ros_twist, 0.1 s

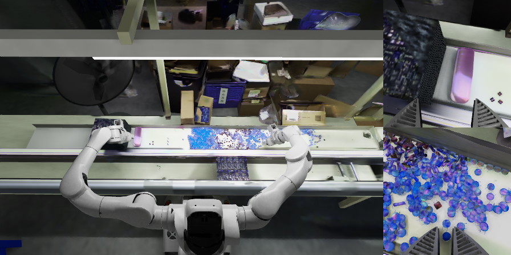R 613 -490 17, 34 12 -93, 33 -94 0, 17. L 552 471 186, 46 10 -88, 20 -98 -1, 71. Camera -174 41 1381, 56 0 -83, 0 -100 0

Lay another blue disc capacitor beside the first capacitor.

right_twist: {linear: {x: 0.004, y: -0.004, z: 0.014}, angular: {x: 0.00, y: 0.00, z: 0.00}}
right_gripper: {position: 0.017}
left_twist: {linear: {x: 0.000, y: 0.000, z: 0.000}, angular: {x: 0.00, y: 0.00, z: 0.00}}
left_gripper: {position: 0.072}
